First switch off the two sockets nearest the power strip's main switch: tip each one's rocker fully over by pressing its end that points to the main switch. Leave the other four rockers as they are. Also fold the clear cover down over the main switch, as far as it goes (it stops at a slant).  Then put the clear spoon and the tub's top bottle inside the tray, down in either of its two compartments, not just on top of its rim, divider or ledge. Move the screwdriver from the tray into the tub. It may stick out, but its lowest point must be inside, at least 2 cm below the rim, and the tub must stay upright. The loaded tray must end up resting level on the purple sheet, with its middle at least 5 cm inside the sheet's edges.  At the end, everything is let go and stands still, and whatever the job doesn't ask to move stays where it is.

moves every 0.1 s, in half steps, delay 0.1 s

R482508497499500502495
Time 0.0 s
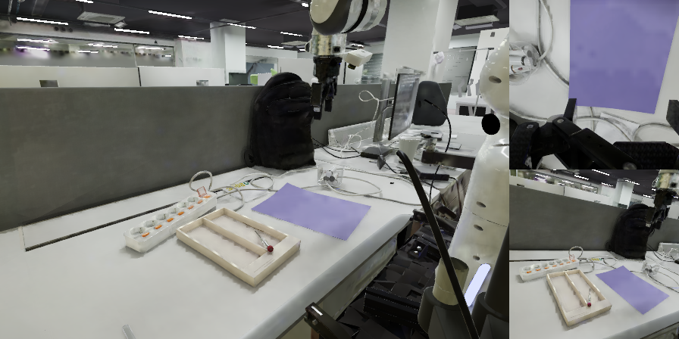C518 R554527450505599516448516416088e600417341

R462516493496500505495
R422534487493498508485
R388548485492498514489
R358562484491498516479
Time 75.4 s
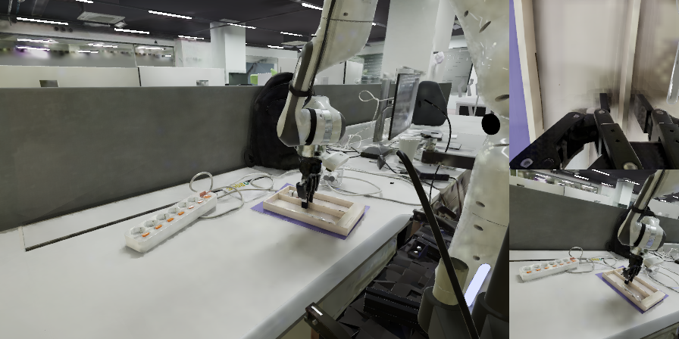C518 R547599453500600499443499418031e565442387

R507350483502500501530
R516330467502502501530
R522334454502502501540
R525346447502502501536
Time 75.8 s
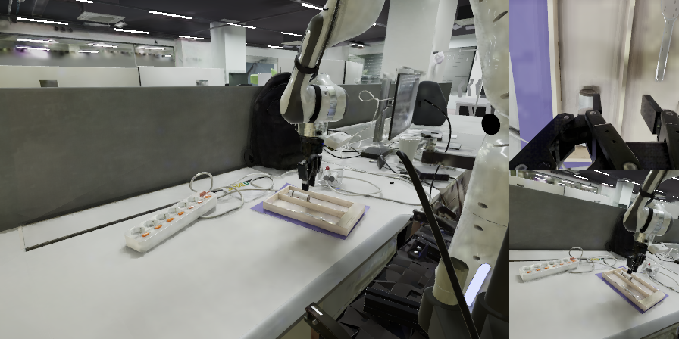C518 R548581455500600499444499417050e570433378

R520382450501502502533
R514412454501502502523
R509448463502502501514
R506474473
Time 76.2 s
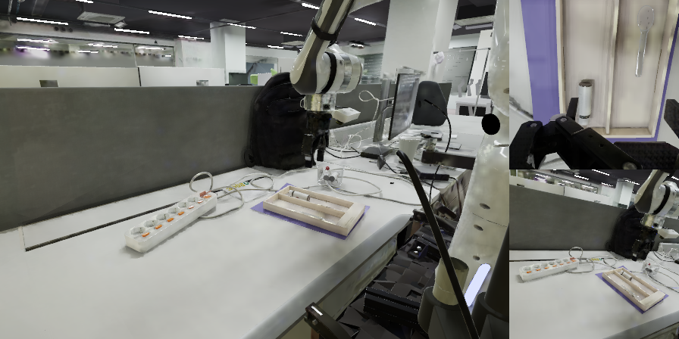C518 R551564451499600499444499417086e580424366

R503488478
R501494482
R500492485
R502490488
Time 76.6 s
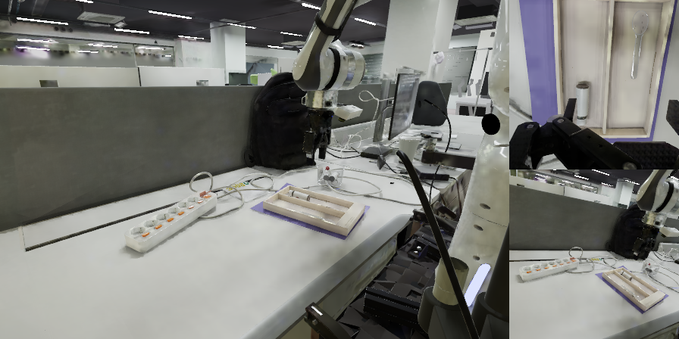C518 R551563450500600499443499418088e582423364

R499490489
R500490494
R499494496
R500496500
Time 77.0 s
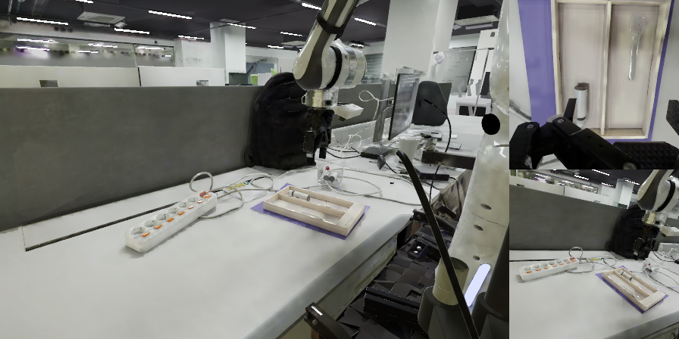C518 R551562448500600499443500418088e583422363

hold
R501502504
R499504504
R499504504
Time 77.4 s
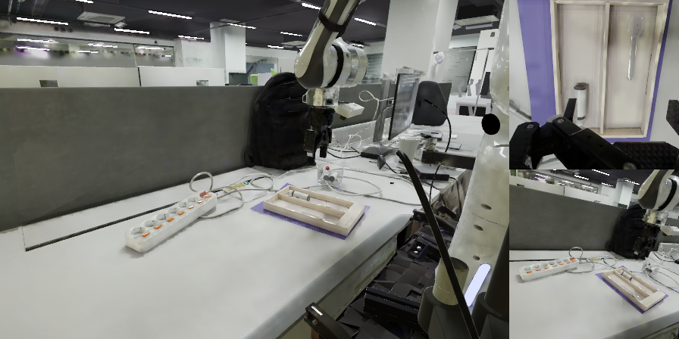C518 R551561448500600500443500418088e583422362

R499504504
R499504504
R499504504
R499504504
R499504502
R499504502
R499504502
R499504502
R499504502
hold
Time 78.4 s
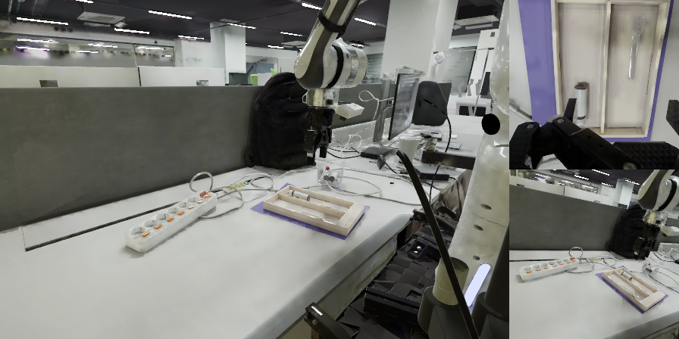C518 R551562448500600500443500418088e583422362

hold
hold
hold
hold
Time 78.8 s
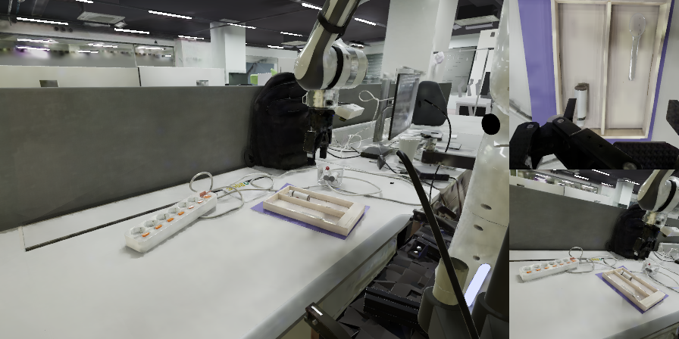C518 R551562448500600500443500418088e583422362

hold
hold
hold
hold
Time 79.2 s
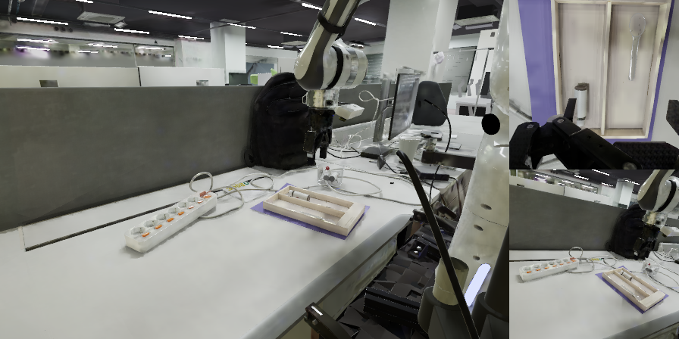C518 R551562448500600500443500418088e583422362

done
